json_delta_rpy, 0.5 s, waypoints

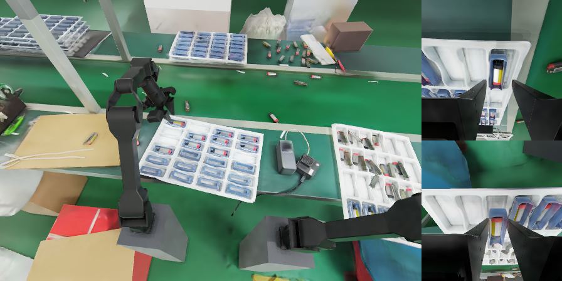R 52 -610 64, 37 -2 -93, 14 99 3, 22. L 427 234 60, -7 -37 -93, 99 -12 -3, 37. Camera -121 5 700, 57 6 -82, 10 -99 0

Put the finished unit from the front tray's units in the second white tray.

{"right": {"position": {"x": -0.2, "y": 2.0, "z": -20.0}, "rotation": {"roll": 0.0, "pitch": 0.1, "yaw": -0.3}, "grip": 0.14}, "left": {"position": {"x": 0.0, "y": 0.0, "z": -18.0}, "rotation": {"roll": 0.0, "pitch": -0.4, "yaw": -1.7}}}
